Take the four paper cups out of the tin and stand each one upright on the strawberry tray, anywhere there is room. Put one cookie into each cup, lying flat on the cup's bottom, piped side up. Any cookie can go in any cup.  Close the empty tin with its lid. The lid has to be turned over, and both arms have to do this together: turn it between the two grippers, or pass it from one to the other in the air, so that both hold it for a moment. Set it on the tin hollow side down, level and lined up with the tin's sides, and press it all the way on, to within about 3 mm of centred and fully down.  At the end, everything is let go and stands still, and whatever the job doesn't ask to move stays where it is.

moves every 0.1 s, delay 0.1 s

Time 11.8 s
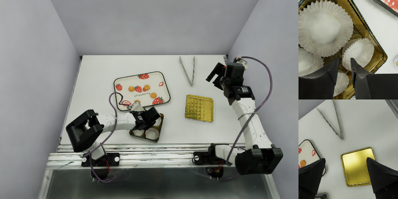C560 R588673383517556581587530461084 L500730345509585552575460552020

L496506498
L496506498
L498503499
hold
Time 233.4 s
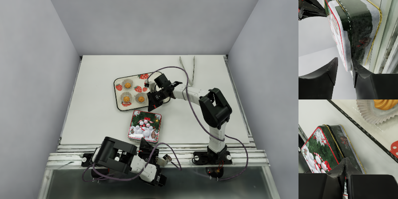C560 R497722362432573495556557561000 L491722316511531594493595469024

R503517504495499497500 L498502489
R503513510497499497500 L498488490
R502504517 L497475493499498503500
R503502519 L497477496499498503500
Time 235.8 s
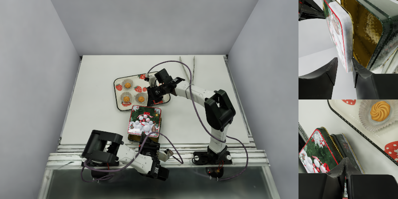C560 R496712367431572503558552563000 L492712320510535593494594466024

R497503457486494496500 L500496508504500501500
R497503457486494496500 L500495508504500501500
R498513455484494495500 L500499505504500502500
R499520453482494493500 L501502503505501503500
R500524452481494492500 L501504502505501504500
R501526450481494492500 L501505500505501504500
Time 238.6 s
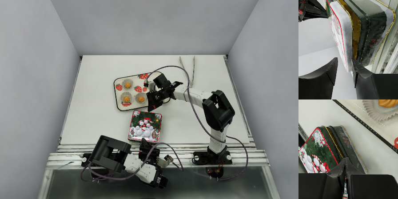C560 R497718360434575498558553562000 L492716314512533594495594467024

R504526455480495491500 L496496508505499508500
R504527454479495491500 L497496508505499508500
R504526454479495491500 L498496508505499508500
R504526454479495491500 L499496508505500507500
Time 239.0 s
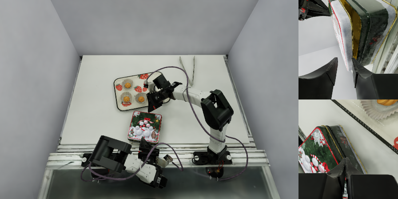C560 R497720360435576497559553561000 L491716314511533594495594467024

R504522454480495492500 L499496508505500507500
R503519454481495492500 L500497508504500506500
R503515455482495493500 L500497508504500506500
R503514455482495493500 L500497508504500506500
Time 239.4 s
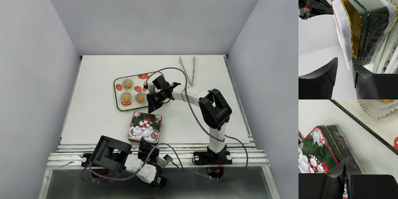C560 R497723360437577495560553560000 L491716314510533594493594467024

R503514455482495493500 L500497508504500506500
R503515455482495493500 L500497508504500506500
R503514455482495493500 L500497508504500506500
R503514455482495493500 L500497508504500506500
R502514454482495493500 L502498507504501505500
R502515454482495493500 L503498505504501504500
R502515453482495493500 L504498504504502504500
R501515452482494493500 L505499503503502503500
R501514453482495493500 L505501504504502504500
R501514454482495493500 L504504505504501505500
R502514454482495493500 L504506505505501506500
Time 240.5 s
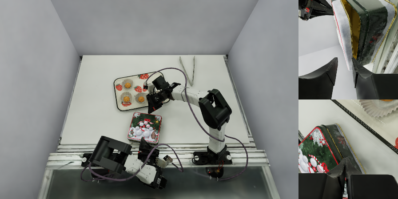C560 R497723360437577495560553560000 L491716314511533594493594468024

R502514454482495493500 L504508505505501507500
R502514454482495493500 L504506505505501506500
R502514454482495493500 L504503505504500504500
R502514454482495493500 L505501505503500502500
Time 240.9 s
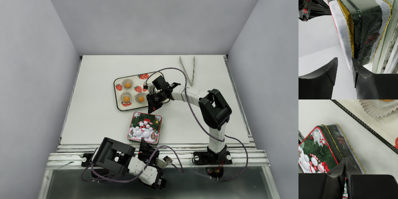C560 R497723360437577495560553560000 L491717314509532594489594469024

R502514454482495493500 L505500506503500502500
R502514454482495494500 L504500506503500503500
R502513454482495494500 L504500506503500503500
R502513454482495494500 L504500506503500503500
R501513454482495494500 L503500506503500503500
R501514454482495493500 L504501505504501503500
R501514453482495493500 L505502504504501503500
R501514454482495493500 L505505504504501504500
R501514454482495493500 L505506504504501505500
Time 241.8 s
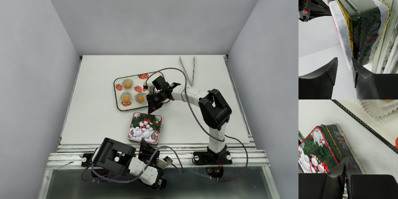C560 R497723359437577495560553560000 L491718313510532594489594469024

R502514454482495493500 L504508505505501506500
R502514454481495493500 L503508506505500506500
R502514454481495494500 L503509506505500506500
R502514455481495494500 L502508506505500505500
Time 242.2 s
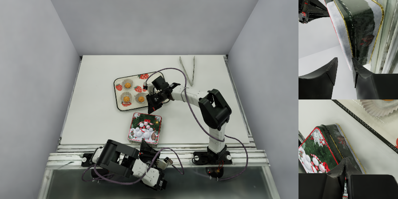C560 R497723359437578495560553560000 L492720313509531595486594470024

R502514455481495493500 L502505506504500504500
R502514454481495494500 L502503506504500503500
R502514454481495494500 L502502506503500503500
R502514454481495493500 L502502506503500502500
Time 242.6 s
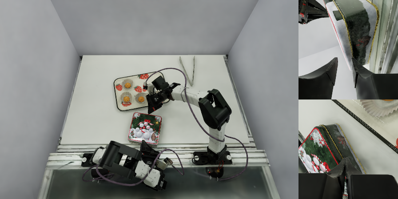C560 R497723359437578495560553560000 L492721313508530595484594471024

R502514455481495493500 L502502506503500502500
R502514455481495494500 L502502506503500502500
R502514454481495494500 L502502506503500502500
R502514454481495493500 L502502506503500503500
R505514470486498495500 L502502505503500503500
R508515485490500496500 L501503504502500503500
R509515495492502496500 L501504503502500503500
R514515502493504497500 L501504504502500503500
R518515509494506497500 L501504504502500503500
R521514517496508497500 L501504506502498503500
R522513525499509497500 L501505508501496502500
R516503525503508499500 L500507509500495502500
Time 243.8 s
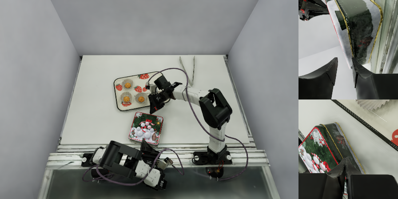C560 R500724359437578493562555556000 L492721313509529595484595473024

R511494524506506500500 L501507508499494502500
R507485522509505501500 L501508506498494501500
R504476521511504502500 L502508506498494501500
R502467520513504504500 L501508505498495502500
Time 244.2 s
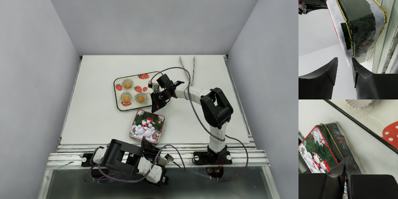C560 R503724362437577494563556553000 L492721317505528596486595473024

R501461520514504505500 L500508503498496502500
R502469518512503503500 L500508501499497503500
R502481517509503501500 L501507493499501503500
R503491518508504500500 L503507487499504503500
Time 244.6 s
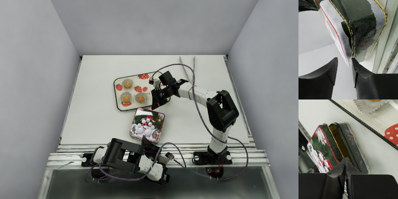C560 R502715362433574498561556556000 L492721318503528596487595472024

R502494519508504499500 L502506487498504502500
R502494520508504499500 L502505485498505503500
R503494523510504499500 L501506486498505503500
R503494525510505499500 L499507485497504503500
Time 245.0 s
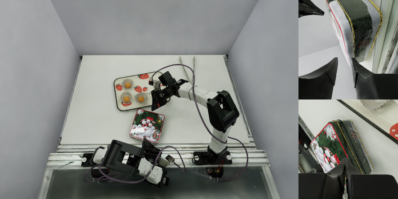C560 R502715360433574496560558555000 L494720316507527596486596474024

R503494524510505499500 L498507487497503503500
R502494523510504499500 L497505490496501502500
R502496519508504499500 L497502492496500500500
R502497513506502500500 L498500493495500499500
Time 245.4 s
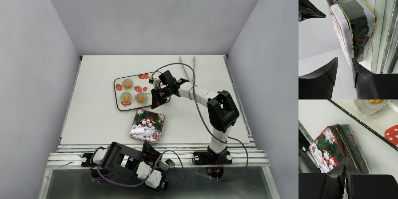C560 R502714363433574499561556556000 L495720313512527596485596475024

R501499506503501500500 L498498492494500498500
L498499493494499498500
L497502494495499500500
R501501498 L496505495496499502500
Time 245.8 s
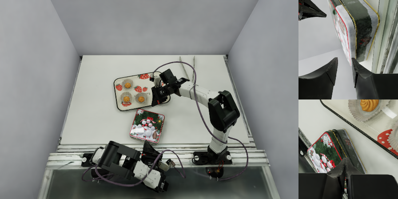C560 R502713367433574505563553557000 L496718312514527595488596474024

R501501497 L495506495496499502500
R501501497 L495506495496499502500
R501501497 L495506495496499502500
R501501497 L495506496496499502500
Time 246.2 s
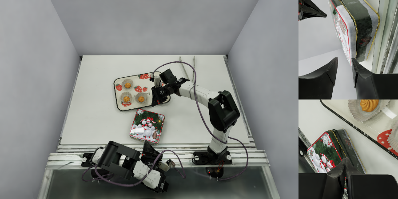C560 R502713367433574505563552558000 L496718312515527595488596474024

R500501497 L495506497496498502500
R500501497 L495506498496498501500
R500502498 L497505499497498500500
R501502498 L499503499
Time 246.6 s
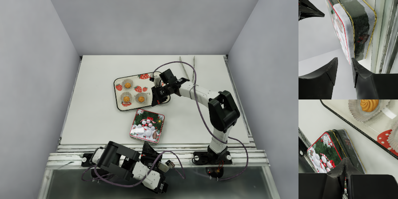C560 R502713367433574505562552558000 L495719311514530595486595472024

R500502498 L500502499
R500502498
R500502498
R500501498
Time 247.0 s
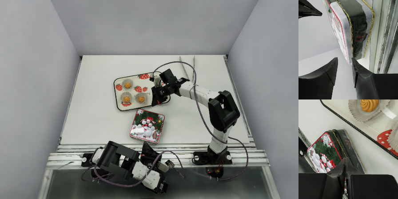C560 R502713367433574505562553558000 L494720311513531594486595471024

R500501498
R500501498
R501502498
R501502498
R501502498
R501501499
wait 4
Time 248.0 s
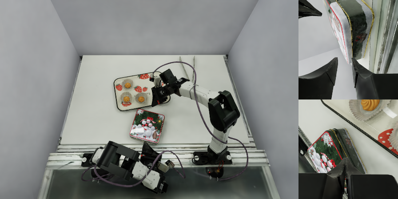C560 R502713366433574505562553558000 L495720311513531594487595471024

R499498496501501492500
R497495491503503484500
R495492489504505477500
R492489489506506473500
R496493491505508471500
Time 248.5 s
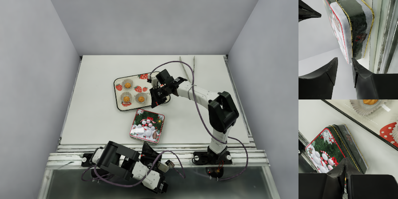C560 R501711363442581506568544559000 L495720311513531594487595471024

R503503492503510468500
R508515492501511465500
R510522490500511464500
R511530490500510467500
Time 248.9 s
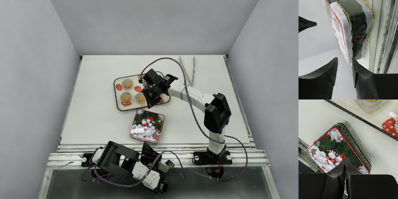C560 R497707359462592512577525559000 L495720311513531594487595471024

R512534493501509471500
R513530498501508479500
R511527502502507485500
R507523505503505491500
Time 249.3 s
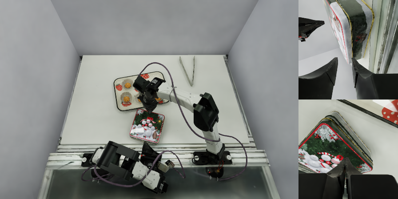C560 R498714355482598511583509556000 L495720311513531594487595470024

R504519506504504493500
R503523505503503494500
R501523505503503495500
R500524506503503495500
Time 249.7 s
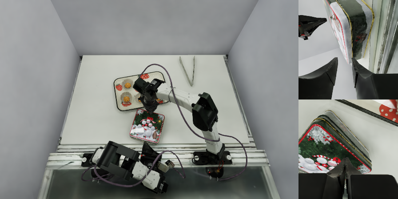C560 R500717356486598511584505554000 L495720311513531594487595470024

R500521506503503495500
R500521506503503495500
R500524506503502495500
R500527506503502495500
R500529506503503495500
R500529505503502495500
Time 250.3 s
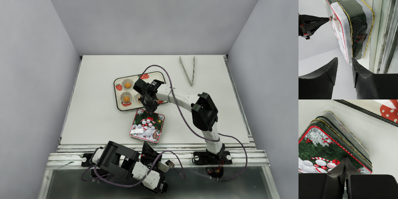C560 R500718356486598512584505554000 L495720311513531594487595471024

R500529505503502495500
R500529505502503495500
R500528505502502495500
R499527505502502495500
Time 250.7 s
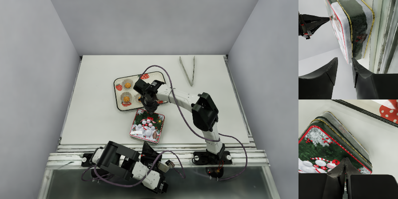C560 R500719356486598512584505554000 L495720311513531594487595471024

R499527505502502495500
R499527505502502495500
R499527505502502495500
R500512503502502495500 L497501503500499500500
R500497502502502495500 L495501506499497498500
R500492502502502495500 L494501507499497498500
R501484505501501500500 L491502509499496497500
R502480508499500505500 L488502511499494496500
R505486511497498511500 L488502511499495496500
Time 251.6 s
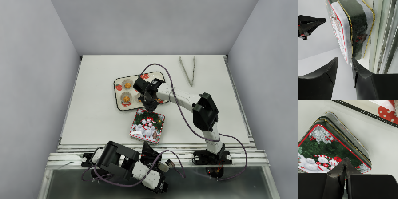C560 R499716356486598513584505554000 L495720311513531594488595471024

R506487516496496517500 L491501508499496496500
R505489520497495522500 L493500505499498497500
R500491520497494525500 L495500504499498497500
R495493520498492526500 L494500504
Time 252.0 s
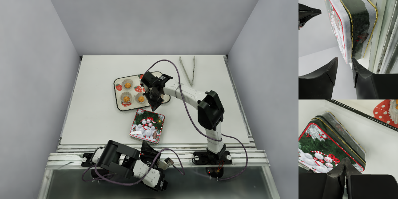C560 R504715360473596505583521553000 L493720312511531595490595470024

R492493519498491527500 L495500504
R491493519498491528500 L495500504
R492492518498491528500 L497500502
R490499513499492525500 L499501501
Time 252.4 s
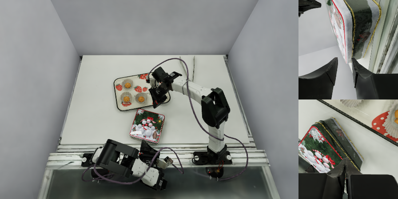C560 R505716365455589497575540553000 L492720313510531595492595470024

R489505507500492520500
R488510502501493516500
R488508502502495511500
R488507501502496508500
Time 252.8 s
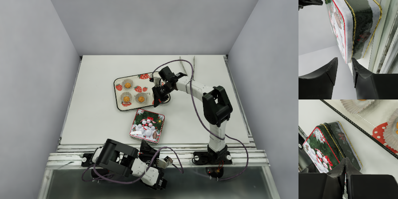C560 R505717367438578491563556554000 L492720313510531595493595470024

R490507501502497505500
R491509499502498504500
R493511497501498502500
R493512496
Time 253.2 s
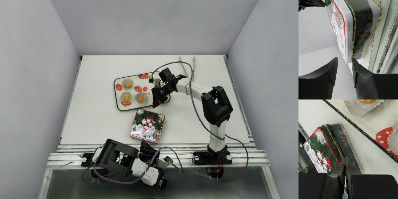C560 R504719366435575491559558555000 L492720313510531595494595470024

R492509497
R492507498
R492505498
R492503500
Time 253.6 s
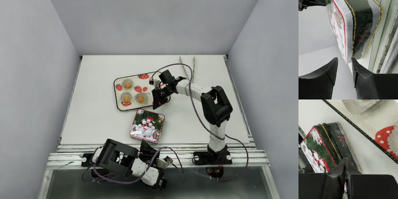C560 R504721366435575491559558556000 L492720313510531595494595470024

R493503500
R493503499
R494503499
R494503498
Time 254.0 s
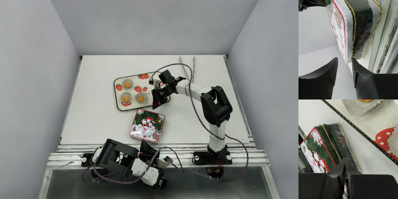C560 R504721366434575491559558557000 L492720313510531595494595470024

R496503499
R498503499
R500504500
R500504500
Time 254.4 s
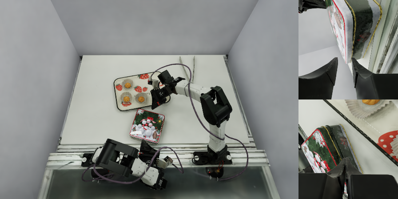C560 R502721366433574492557558558000 L492720313510531595494595470024

R501504500
R501503500
hold
hold
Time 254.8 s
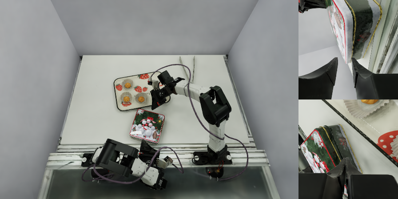C560 R502722366434574491558559557000 L492720313510531595494595470024

hold
R500500496 L501500505
R499500493 L502500509
R499500492 L503500510
R498497493 L504499509
R497494495 L506497506
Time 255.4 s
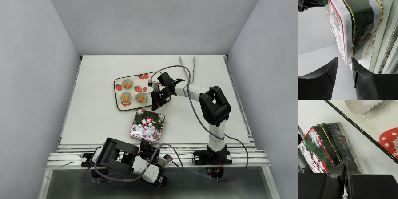C560 R503724364435575489559559555000 L491721316507532595492595469024

R497492496503500502500 L507496506500503497500
R497492496503501502500 L507494507501503497500
R497490498504500502500 L507493505501503496500
R497487500504500502500 L508492503501502496500
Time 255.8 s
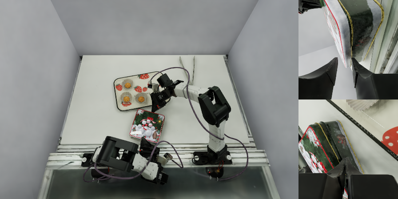C560 R502726362435575489559560555000 L491722318507533594490594468024

R498487499504500501500 L507491503502502496500
R499487499503500501500 L507489503502502495500
R499487499503500501500 L507487503502502495500
R500488499503500501500 L507485502502502495500
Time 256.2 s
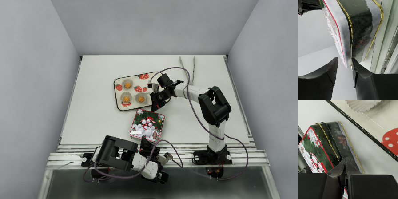C560 R502725362434574490559560555000 L492722318507533594489594467024

R500491499 L506486502502502495500
R500496499 L506487502502502495500
L506488502502502496500
R501503499 L506489502502502496500
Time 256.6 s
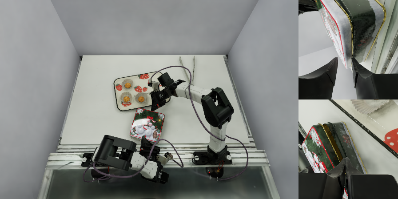C560 R502722363433574492558559557000 L492721318507534594490594467024

R501503499 L505489502502502496500
R500503499 L505490502503502496500
R500503499 L505490502503502496500
R500502498 L504493502503501497500
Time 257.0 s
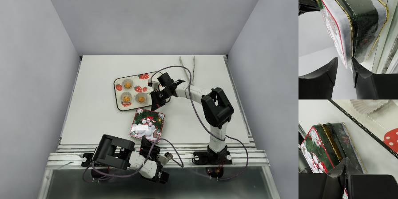C560 R502722363433574492558558557000 L492720318508534594492594467024

R500502498 L503495502503501498500
R500502498 L503496502
R500502497 L502497502
R500502497 L502497502
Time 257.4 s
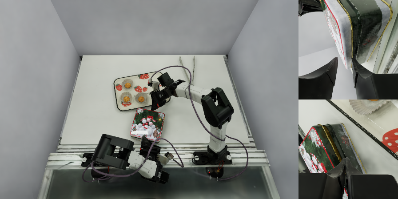C560 R502722363433574493558558557000 L493719318509533594492594468024

R500501496 L502498501
R500502496 L501499501
R500501496
R501502495 L500499501
R501503495 L499499501
R502504495 L498499501
R502505494 L497499501
R502505494 L497499501
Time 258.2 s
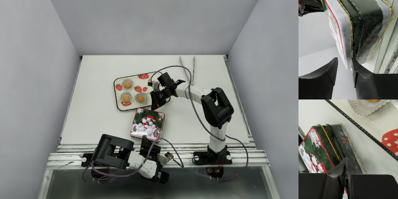C560 R502722364433574494558557557000 L493719318510532594492595468024

R502504495 L497499501
R501503495 L498500501
R501502495 L498500501
R501502495 L497500501
R501502495 L497500501
R501502495 L498500501
R501502495 L498500501
R501507494497499499500 L500502500
R502510494496499498500 L501503499
R502510494496499498500 L502504499
R502512493495499498500 L502504499
R502513494495499498500 L502503499
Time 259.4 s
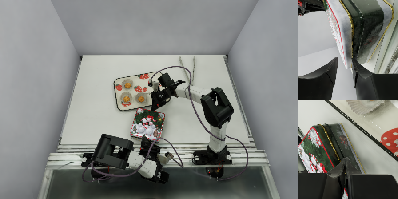C560 R502723363433574494559557557000 L493718318510532594493595468024

R502514493495499498500 L502505499501500501500
R502514493495499498500 L501507499
R501511493496499498500 L501508499501500503500
R501509493496499499500 L501510499501500504500
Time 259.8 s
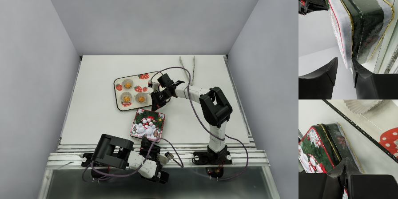C560 R502725363434575493559558556000 L493719318510532594493595468024

R501508494497499499500 L501511499502500504500
R501508494497499499500 L501512499502500505500
R501507494496499499500 L502510499501500503500
R501508493496499499500 L502507499
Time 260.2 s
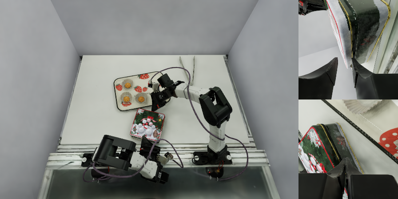C560 R502725363434575493559558556000 L492720318509531595490595470024

R501507493496499499500 L503506499
R501506494497499499500 L503505499
R501505494497499499500 L502505499
R501504494497499499500 L502505499
